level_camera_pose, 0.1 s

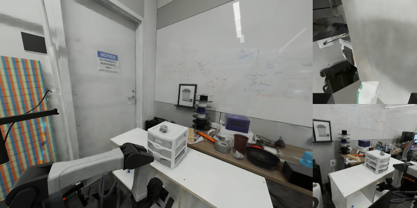R 25 662 576, 46 53 71, -44 83 -34, 26. Camera 444, 0 19 98, 100 -2 0
R506666394546553571456583466026

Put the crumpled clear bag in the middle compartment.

R513669392566547559489583446000
